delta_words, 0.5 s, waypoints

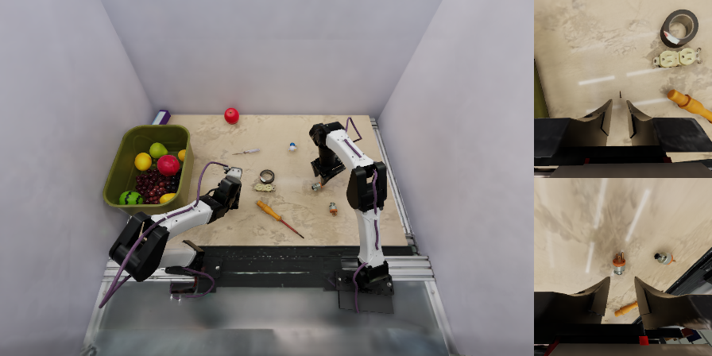R 233 878 529, 26 96 -8, 38 -18 -91, 51. L -139 904 447, 7 72 69, 99 6 -16, 24. Camera 953, 1 86 52, 100 -1 0

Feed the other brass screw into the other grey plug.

R away 1 tipaway 0 open 1 L left 1 down 10 away 6 tipaway 1 ccw 3 tipright 3 close 1
